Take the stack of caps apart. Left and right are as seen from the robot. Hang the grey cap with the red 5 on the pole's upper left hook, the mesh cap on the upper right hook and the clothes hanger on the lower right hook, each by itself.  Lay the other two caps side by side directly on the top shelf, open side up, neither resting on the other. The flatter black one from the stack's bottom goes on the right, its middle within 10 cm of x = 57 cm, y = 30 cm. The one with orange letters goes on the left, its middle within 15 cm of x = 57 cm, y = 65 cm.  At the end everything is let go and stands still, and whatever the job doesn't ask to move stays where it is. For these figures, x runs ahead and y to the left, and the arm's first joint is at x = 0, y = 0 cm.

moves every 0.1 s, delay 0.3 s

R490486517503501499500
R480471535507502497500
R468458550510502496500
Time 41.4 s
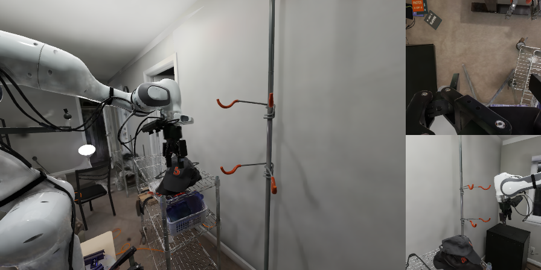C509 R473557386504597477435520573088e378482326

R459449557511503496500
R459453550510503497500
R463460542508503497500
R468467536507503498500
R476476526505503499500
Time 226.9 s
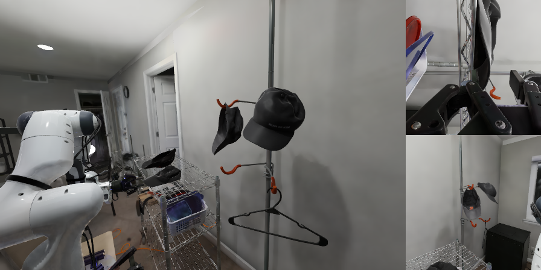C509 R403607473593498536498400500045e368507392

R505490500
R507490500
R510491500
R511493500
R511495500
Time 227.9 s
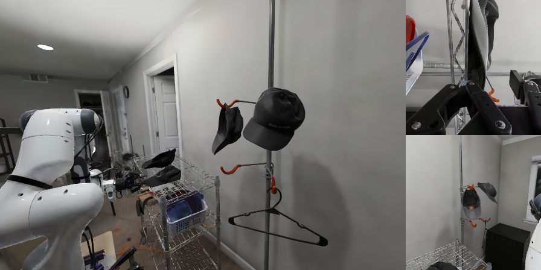C509 R407605475593498536498400500045e370506391

R504496498
R503497499
R502497499
hold
hold
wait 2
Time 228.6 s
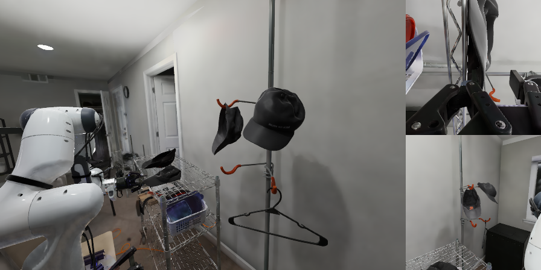C509 R408604475594500535499400500045e371504391

hold
hold
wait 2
R500499500501500500480
R500497500501500500480
R500495500501501500464
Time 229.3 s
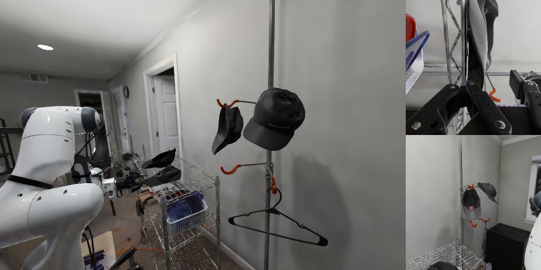C509 R408604475593500535500400501045e372504390

R500493500501501500473
R500493500501501500479
R500494500500501500489
R500495500500501500492
R500497499500500500492
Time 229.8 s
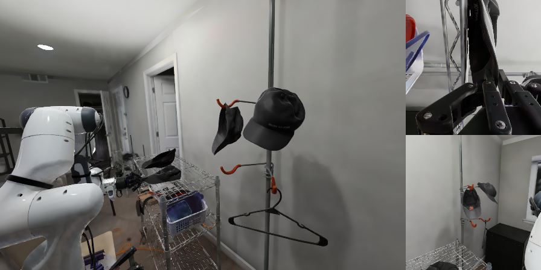C509 R408603475593500535500400500009e372504390

R500499499500500500492
hold
hold
hold
hold
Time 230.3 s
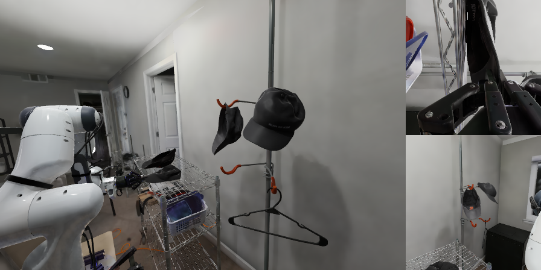C509 R408602475594500535500400500008e372503389

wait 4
R502484500
R504468502
R506452503
R508442504
R508453503
R507469502
R506485501
R504496502
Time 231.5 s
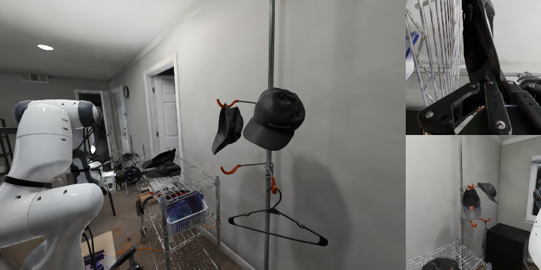C509 R409590476594500535500400501008e375498384

R504499503
R503499504
R502498505
R502499504
R501499503
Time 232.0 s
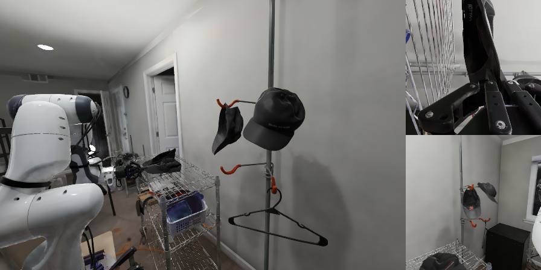C509 R410586475594500535500400501008e377494381

R500500502
hold
hold
hold
hold
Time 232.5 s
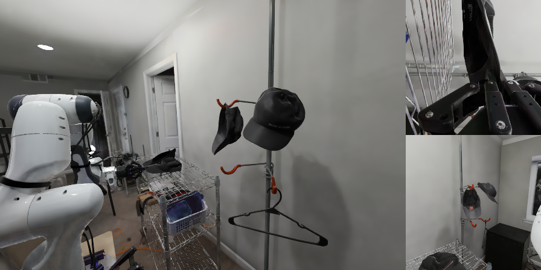C509 R410586476593500536500400500008e377494381

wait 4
R500501500522501508493
R500501500542501516493
R500501500540501515493
R500501499549501518493
R500502499555501520493
R500502499546501517493
R500502499552501519493
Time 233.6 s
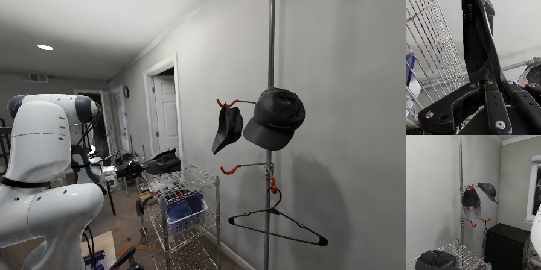C509 R410586477593500536514408464008e377494381

R500502499557501521493
R500502499547501517493
R500502499552500519493
R500502499557500521493
R500502499547500518493
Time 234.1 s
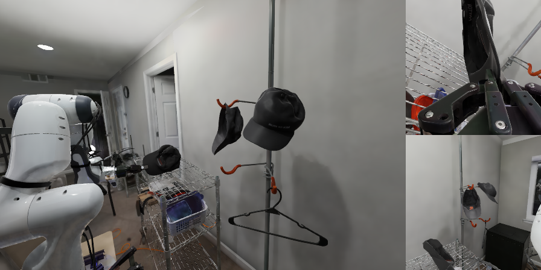C509 R410585477593500535532455416008e377494381

R500502499552500519493
R499501498557500521493
R499501498547500517493
R499501498552500519493
R499501498557500521493
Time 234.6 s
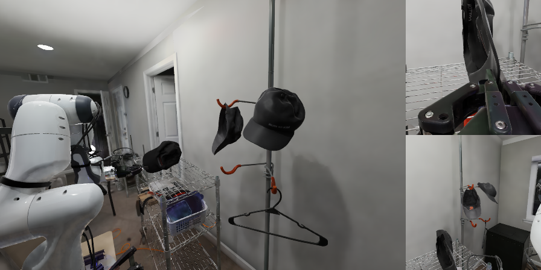C509 R410586477594500535534523409008e377494381

R499501498547500517493e502501502
R499501498552500519493e502501502
R499501498557500520493
R499500498547500516493
R513503503531497514493
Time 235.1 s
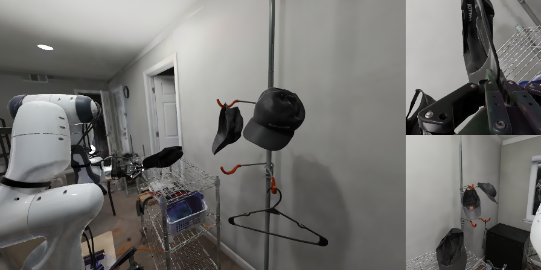C509 R410586477594501535521579442008e377494381

R527508508517493512493
R537511510510491512493
R545514503506490514493
R545515496504489515493
R538513491503489514493
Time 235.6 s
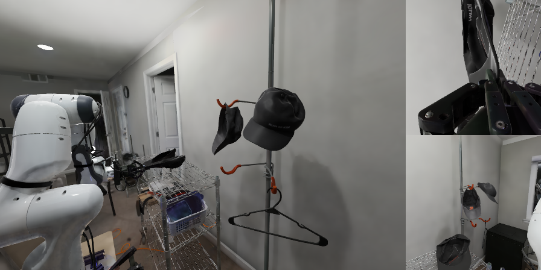C509 R415589480591504540504598480008e380493380

R528514486502491512493
R519514484501493510493
R512514485501495508493
R509513488501495506493
R507510490501496505493
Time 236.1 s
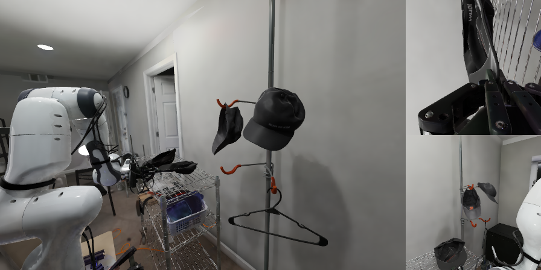C509 R430595481585517550490598483008e388490377

R506509492500497503493
R504507494
R503507495
R502508497
R502510497
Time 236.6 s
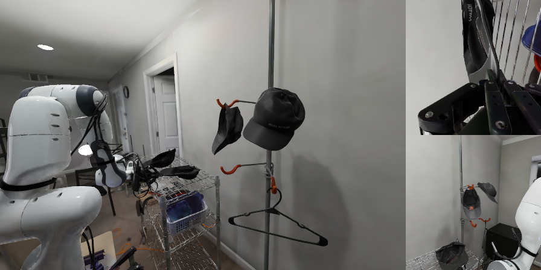C509 R432600479582522553486597482008e390489375

R503509498
R503507498
R502505499
R502503499
R502503499
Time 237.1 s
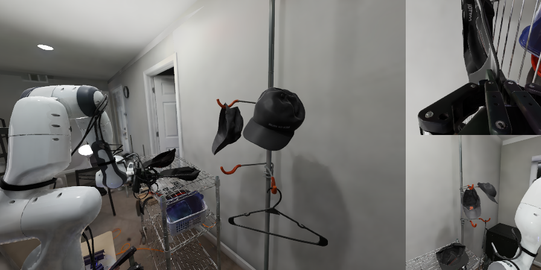C509 R432602478581522554485597482008e390489376

R502503499
R502503499
R501502499
hold
hold
R500500500500500501518
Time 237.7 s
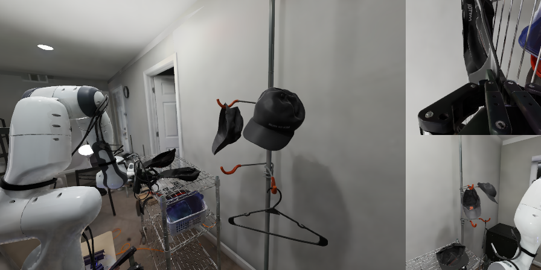C509 R433603478581522554485597482008e390489376

R500500500500500500518
R500499500500500500517
R500499500500500500507
hold
hold
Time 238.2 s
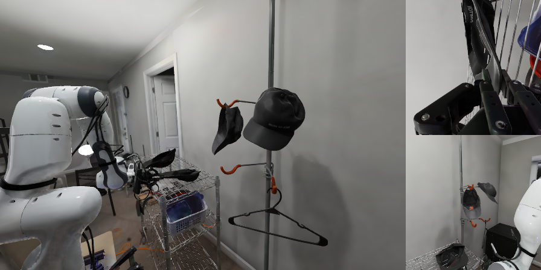C509 R433603478581522554485597482026e390489377

hold
hold
hold
hold
hold
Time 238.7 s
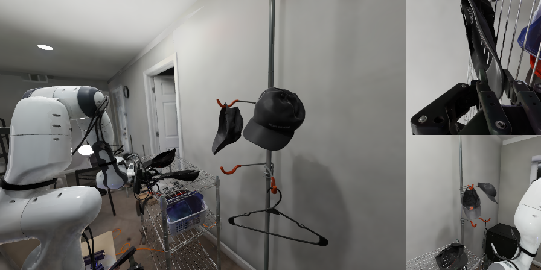C509 R433603478581522554485597482025e390489376

R488499492
R477499484
R465496476
R458491470
R461486470
R467483472
R475484474501503498500
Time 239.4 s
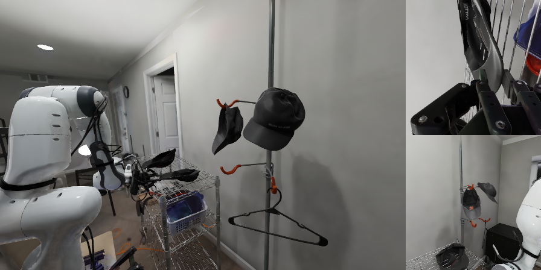C509 R426604475580524555484597481025e389488375

R482485477500503498500
R485487480500503498500
R488488482499502498500
R489489483499502497500
R490490484498502497500
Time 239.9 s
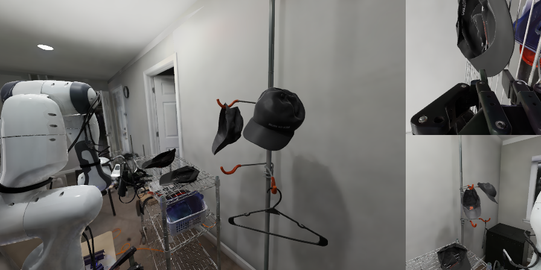C509 R416600469579524556483597483025e387486369

R491491485498503497500
R491491485498503497500
R491491486498503497500
R493492487498502497500
R495493489498502497500
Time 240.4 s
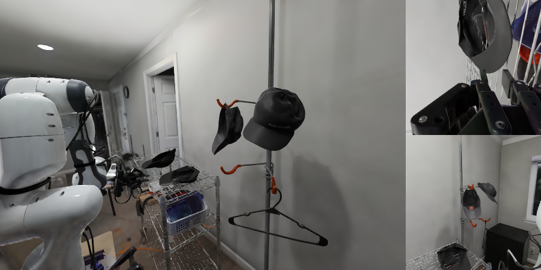C509 R413599467579524556482597484025e387485366

R498494490498502497500
R499494490498502496500
R499495491498502496500
R498495491498502497500
R497495493498502498500
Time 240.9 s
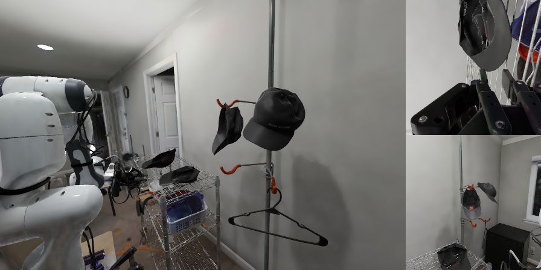C509 R412598466579524556482597484025e387484365

R498496495
R499497498
hold
hold
hold
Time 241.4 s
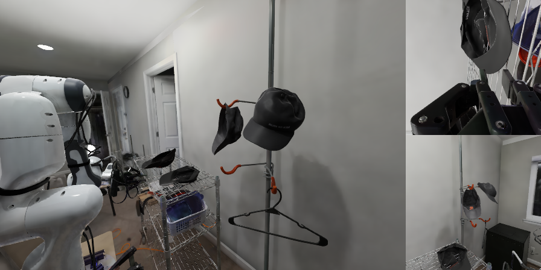C509 R411597464581523554485597482025e386484364

hold
hold
hold
hold
hold
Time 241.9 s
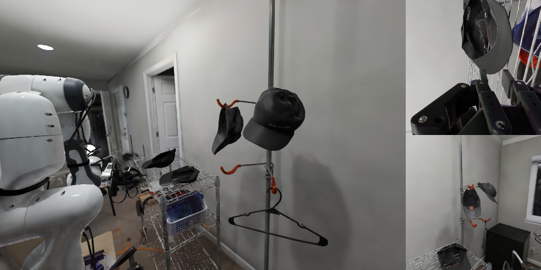C509 R411596463581523554485597482025e386484364

hold
hold
hold
hold
hold
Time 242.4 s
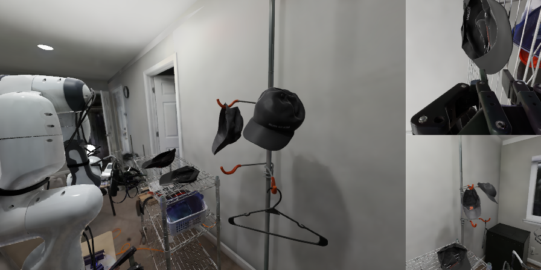C509 R411596463581523554485597482025e386484364

hold
hold
hold
hold
hold
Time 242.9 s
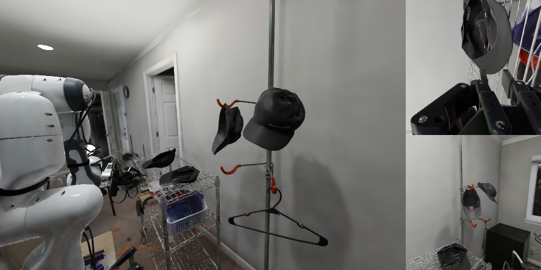C509 R411596463581523554485597482025e386484364

done
